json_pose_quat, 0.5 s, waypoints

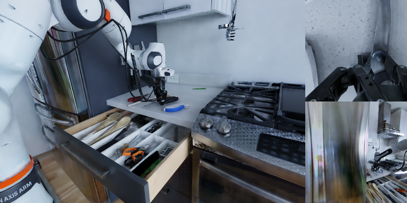R 705 80 13, 7 4 -100, 37 93 7, 41. Camera 37 -498 336, 68 65 -34, 67 -73 -7
{"arm": {"position": [0.705, 0.080, 0.013], "rotation": [0.031, 0.189, 0.981, 0.028], "gripper": 0.041}}

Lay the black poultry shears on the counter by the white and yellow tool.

{"arm": {"position": [0.705, 0.079, 0.011], "rotation": [0.027, 0.186, 0.982, 0.028], "gripper": 0.057}}
